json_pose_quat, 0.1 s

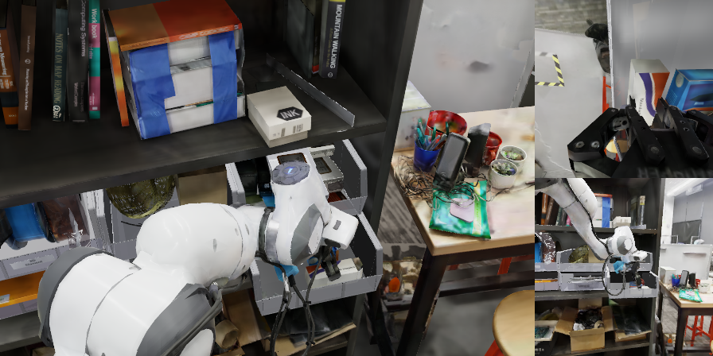R 603 -101 58, 23 -20 -95, 75 66 4, 34. Camera -135 -309 1013, 67 33 -67, 44 -90 0
{"arm": {"position": [0.603, -0.101, 0.058], "rotation": [0.149, 0.411, 0.898, -0.045], "gripper": 0.034}}

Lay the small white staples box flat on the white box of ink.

{"arm": {"position": [0.601, -0.104, 0.067], "rotation": [0.150, 0.412, 0.898, -0.044], "gripper": 0.000}}
